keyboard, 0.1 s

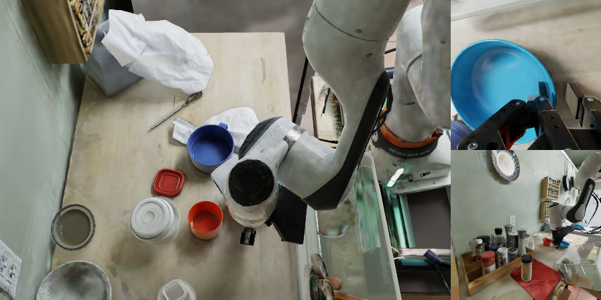R 54 988 439, 5 97 25, -17 26 -95, 27. Camera 1012, 0 85 53, 100 0 0

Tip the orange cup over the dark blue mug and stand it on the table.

> x1
